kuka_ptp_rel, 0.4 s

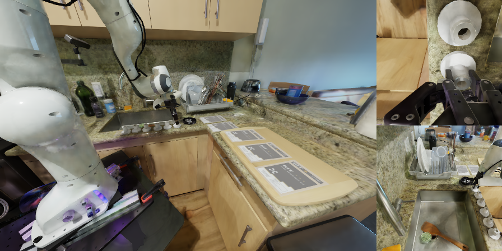R joints -2 8 13 -141 -27 156 68, 506 86 204, 18 -13 -97, 57 82 0, 26. Camera 41 -440 534, 66 60 -46, 66 -75 -2

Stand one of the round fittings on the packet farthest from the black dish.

PTP_REL {A1 0.19, A2 -0.09, A3 -0.15, A4 -0.04, A5 0.00, A6 -0.06, A7 0.31}
GRIP(0.0)
